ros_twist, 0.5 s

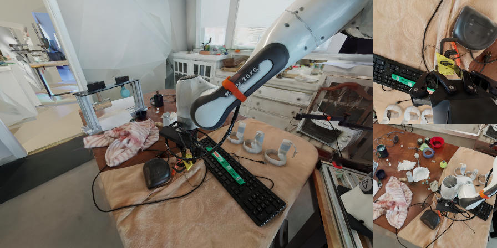R 620 148 76, -3 3 -100, 99 -13 -3, 51. Camera 389 539 522, 45 -73 -51, -85 -52 -1

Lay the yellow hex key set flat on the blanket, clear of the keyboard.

twist: {linear: {x: -0.001, y: 0.001, z: 0.000}, angular: {x: 0.01, y: 0.01, z: 0.00}}
gripper: {position: 0.011}
